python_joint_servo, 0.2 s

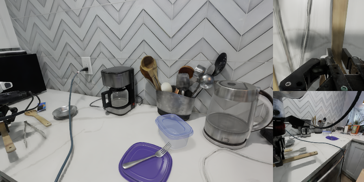R joints 21 -9 22 -138 4 130 -42, 338 322 58, -3 -1 -100, -99 15 3, 23. Camera 245 -421 405, 78 51 -36, 53 -85 -3
arm.servo_j([0.373, -0.157, 0.379, -2.405, 0.074, 2.261, -0.727])
arm.gripper.move(0.023)

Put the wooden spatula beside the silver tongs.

arm.servo_j([0.371, -0.099, 0.394, -2.416, 0.034, 2.356, -0.680])
arm.gripper.move(0.000)
